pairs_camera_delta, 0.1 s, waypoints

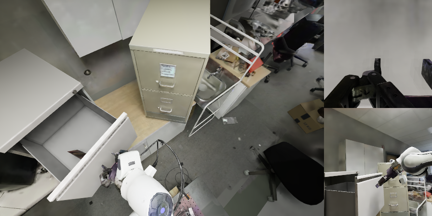R -220 221 574, -64 -4 77, -55 72 -42, 55. Camera 1178, 0 -51 -86

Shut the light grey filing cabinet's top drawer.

position x=-45 y=-28 z=+6 rotation rx=-0.8 ry=-1.5 rz=-1.8 grip=-1
